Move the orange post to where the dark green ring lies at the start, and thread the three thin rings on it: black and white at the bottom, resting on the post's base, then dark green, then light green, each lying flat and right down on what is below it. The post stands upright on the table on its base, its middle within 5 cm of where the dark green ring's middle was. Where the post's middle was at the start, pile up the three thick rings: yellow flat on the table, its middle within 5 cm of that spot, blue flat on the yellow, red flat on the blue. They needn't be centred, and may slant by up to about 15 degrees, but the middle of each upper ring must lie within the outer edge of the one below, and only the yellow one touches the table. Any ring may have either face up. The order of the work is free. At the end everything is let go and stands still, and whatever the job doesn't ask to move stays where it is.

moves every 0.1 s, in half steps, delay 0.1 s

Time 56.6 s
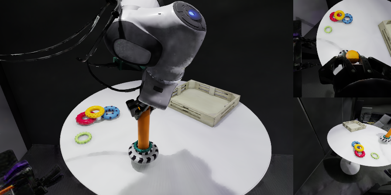C529 R498585376474586544586499552039e417462325

R567504453496494500490
R571504450497492501490
R573504447497492501490
R582504443496492500490
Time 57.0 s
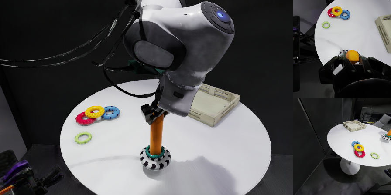C529 R509584369474585545585499552039e424466326

R569506449495494502490
R572508448495494502490
R573508447495492502490
R579508443495492502490
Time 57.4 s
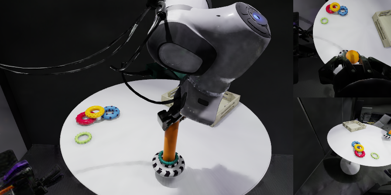C529 R519584362474585545586499552039e430471326

R568508451495492502490
R561522456495494502490
R550532464495494502490
R542536470496494500490
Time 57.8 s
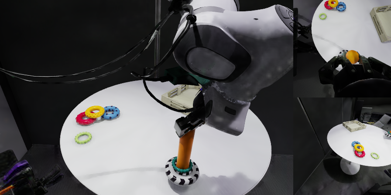C529 R528586356474586545585499552039e437476325

R534534475496494500490
R522528485497494501490
R514524492497494501490
R508520498
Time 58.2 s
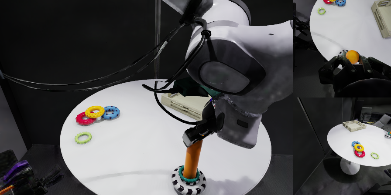C529 R531591353473586543585500553039e441480326

R505518498
R504516500
R504518500
R504520500
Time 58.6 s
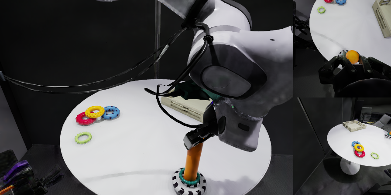C529 R532592353473586543585501553039e442481326

R504524500
R504526500500496500539
R504526500500496500539
R505526498500496500539
R505520498500496500530
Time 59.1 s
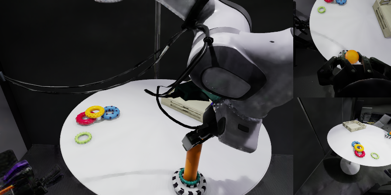C529 R531594353472586542584501553056e442482326

R507512499501498498522
R507506499501498498513
R504502500501500498505
hold
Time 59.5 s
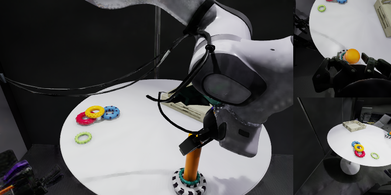C529 R532595352472586542584501554078e444483326

hold
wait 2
R500462500
R500424500
R474406511502502501500
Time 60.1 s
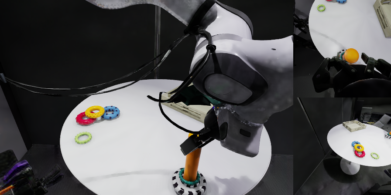C529 R533594353473586543584499555078e443482326

R442398518504504505500
R410432523504506509500
R386470528506508510500
R371500534505508512500
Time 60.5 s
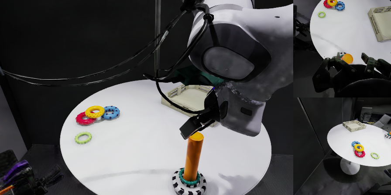C529 R529583357473584547584497554078e438476325

R397510525504508509500
R400514527505508507506
R401514530506510506506
R395514533509510505500
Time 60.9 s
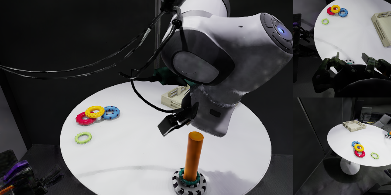C529 R517586361470582550586500551084e432471325

R410506526505508503500
R409508525508506502500
R405508527508508502500
R396514531510508503500
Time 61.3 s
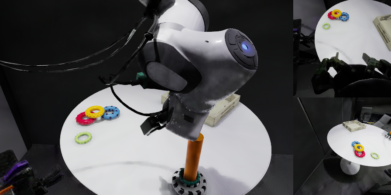C529 R507589366470579554587500548084e428468325

R412510522505506503500
R410512523505506503500
R409514525508508502500
R399518529510508503500
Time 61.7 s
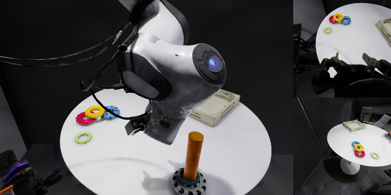C529 R496593371470576558589500546084e424466324

R416512520508506502500
R414516519506506501500
R412518522508506502500
R404522529508508502500
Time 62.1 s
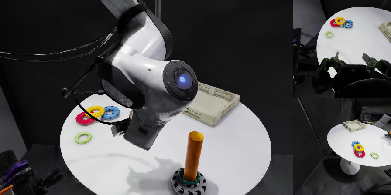C529 R486597375470572562590500543084e421464325

R420516520505506503500
R419520519505506503500
R418520521506506501500
R409526525508508502500
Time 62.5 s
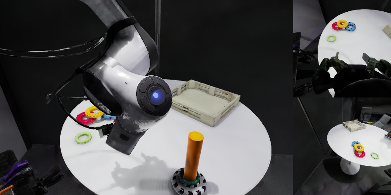C529 R476601380471569566591500541084e420464326

R424520517505506503500
R421522518505506503500
R421526518505506503500
R414534523508506502500
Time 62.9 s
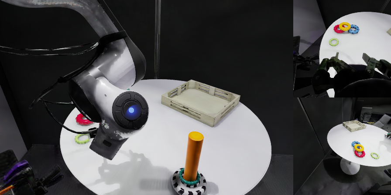C529 R468605383471566570592500538084e419464327

R428530515504504502500
R428536515504504502500
R426540518503506504500
R422544521504506505500
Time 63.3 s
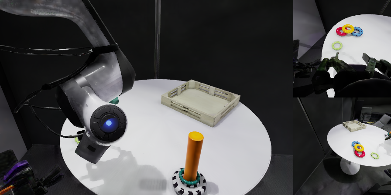C529 R457610388473562574594499535084e420465329

R430540514
R437536511503502504500
R448530508
R455524507502504501500
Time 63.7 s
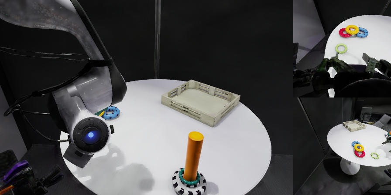C529 R449615391473559576594500533084e421467333

R458520506
R461516504502502501500
R465514501
R468512500501500503500
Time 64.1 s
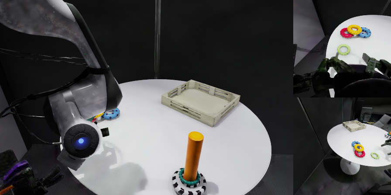C529 R445618393474558577595500532084e422468335

R470510501
R470508501503502504500
R470508501
R473504499
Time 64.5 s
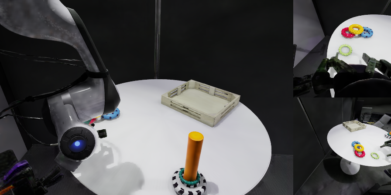C529 R443620394475558578595500531084e423469336

R479502497
R483498498
R483496498
R485496498
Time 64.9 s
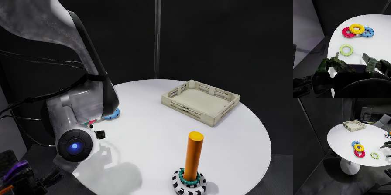C529 R442621394475557578595501531084e424470336

R483496498
R486496497
R491496495
R498496495
R502494496
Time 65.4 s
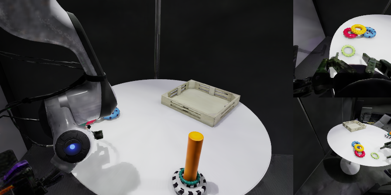C529 R439621394474557578595501531084e423470337

R504494497
R503494499
R500494500
R499494502
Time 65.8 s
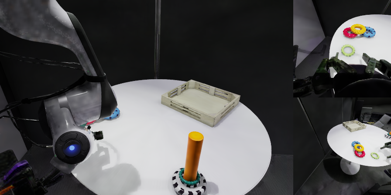C529 R440621394474557578595501531084e423470337

R499496502
hold
hold
hold
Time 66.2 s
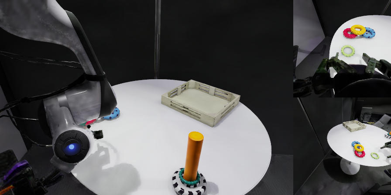C529 R440620394474557578595501531084e423469337

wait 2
R493516521
R486532542
R476548564
R472566576
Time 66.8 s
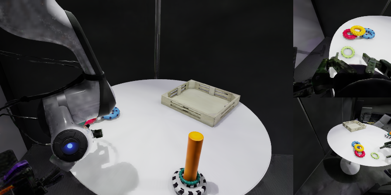C529 R438620398475556579596501529084e422470339

R481572563
R493572542496496500500
R504564523
R510556510
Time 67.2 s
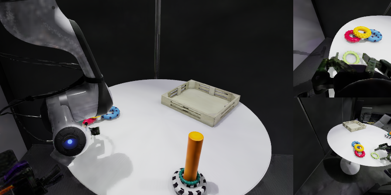C529 R434626405474556579595501531084e424474344

R511548506
R511544506
R509542505498500499494
R509540505498500499494
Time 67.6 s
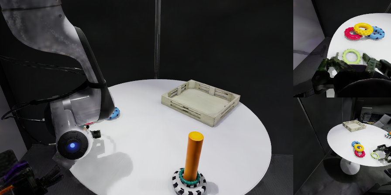C529 R435629405474556578595501531082e426477346

R509538505498500499489
R506536506498500499493
R506530506498500499460
R506524501498500499464e514518508
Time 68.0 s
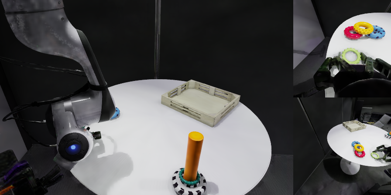C529 R435630405474556579595501531067e426478347

R506524501496500498460
R504524500496498498460
R504488500496498498460
R503450499496498498460
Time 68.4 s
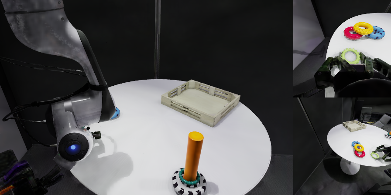C529 R435630406474556579595501531066e425477346

R520414488492498498490
R534382475488498498490
R555388462484498496490
R567406453483498493490
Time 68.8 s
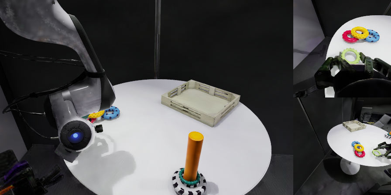C529 R440619405474559577595500532066e420470340

R573428447482498495490
R552460456486500497490
R555472455485500498490
R557476454483498498490
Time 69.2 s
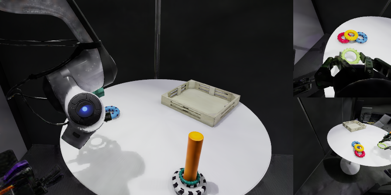C529 R449608399476564573595499532066e413463332

R569474449481498497490
R562476463486500497490
R569472465486500497490
R573470463484498496490
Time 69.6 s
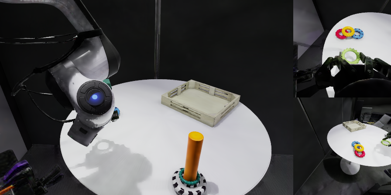C529 R456604393476569569594499533066e411461328

R585468458481498494490
R570474468484500496490
R573472467484500496490
R575472464484500496490
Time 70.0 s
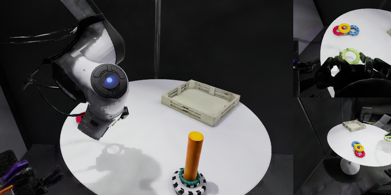C529 R465600388477574564594500534066e410459325

R586468456482498495490
R571476466487500495490
R572474464487500495490
R574474461484498496490
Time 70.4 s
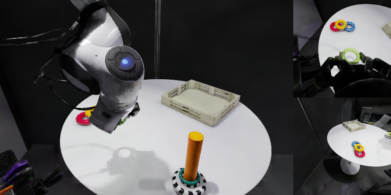C529 R475595383480578559594499534066e409458323

R583468457481498497490
R569474467485498498490
R569472465487498499490
R571470462485498498490
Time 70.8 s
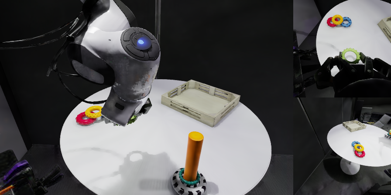C529 R484591379482583553594498535066e409458321

R581468456483498498490
R565476465487498499490
R569474463487498499490
R572476460484496500490
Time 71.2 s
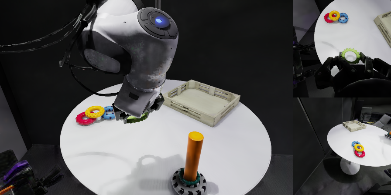C529 R493585374484586548593497536066e410458320

R583472452480496498490
R570482464484498500490
R574486461484498500490
R578488458481498501490
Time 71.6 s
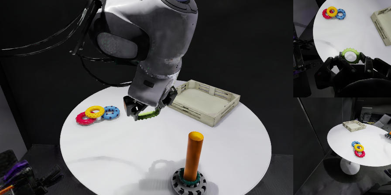C529 R501579369486589544593497536066e411458320

R588484453478496499490
R573492463482498499490
R579492461482498499490
R583496457479496500490
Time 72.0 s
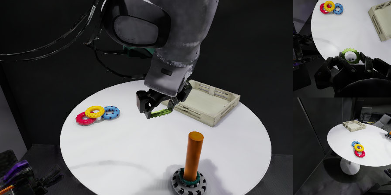C529 R510575364488592538593496537066e413459320

R588496453478496499490
R578500458481498501490
R571510462485498503490
R564520467486498504490
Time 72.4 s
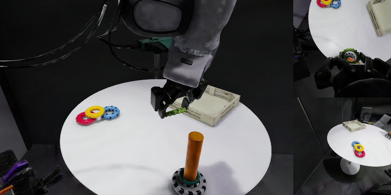C529 R519571359490594532592497538066e417461321

R560526469489498503490
R555528471491498504490
R549526474491496504490
R542524478493496505490
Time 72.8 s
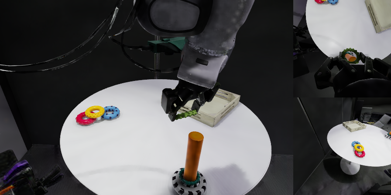C529 R524572356490595531593498537066e420463323

R539522478494496503490
R537522479494494503490
R534522480494494503490
R533520482495494502490
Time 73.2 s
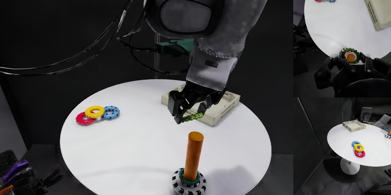C529 R528573354490595530593498537066e423465324

R527520485495494502490
R523520488496494503490
R517520489495494504490
R517518489495496504490
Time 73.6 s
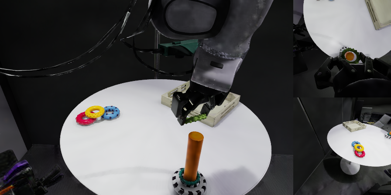C529 R529573354490595529593498537066e425466324

R516518491496496503490
R516518491496496503490
R514518492496496503490
R510514494
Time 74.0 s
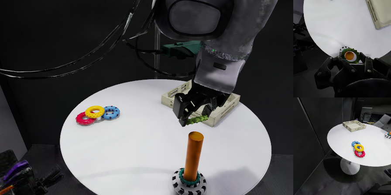C529 R531575353489595529593499538066e426467325

R506508497
hold
R499496502
R496494503
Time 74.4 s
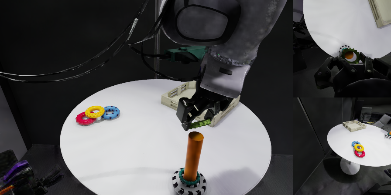C529 R532576352488595527592500539066e428469325

R495494502
R496496500
R494496499
R494496499
R494496499
R495496502
R495496502
R493498501
R494500499
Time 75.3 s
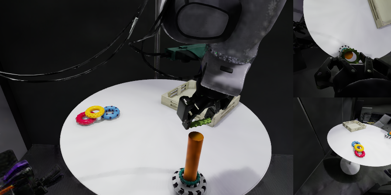C529 R532575353488595527592500539066e428468325

R494502499
R496502500
hold
hold
